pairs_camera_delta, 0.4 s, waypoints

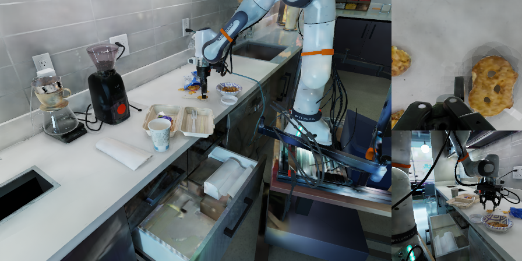R 43 -199 1376, 1 84 54, 6 54 -84, 56. Camera 630, 0 -83 -56

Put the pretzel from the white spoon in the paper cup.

position x=-4 y=+9 z=+8 rotation rx=+0.1 ry=+0.5 rz=+0.3 grip=-1
